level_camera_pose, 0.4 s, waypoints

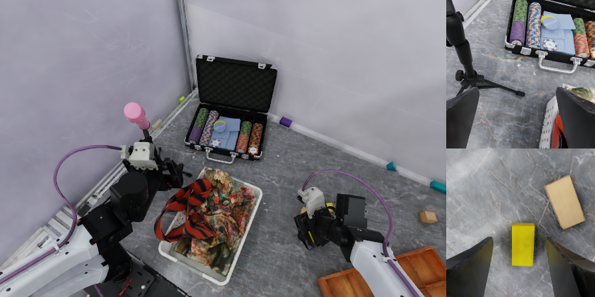R 256 757 211, -30 83 47, 86 2 51, 58. L -169 610 357, 17 23 96, 97 -18 -13, 84. Camera 786, 0 83 56, 100 0 0
R564689303470583547586502551058 L458652339517523596597482487084

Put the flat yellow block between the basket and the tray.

R565691302471583548587501550057
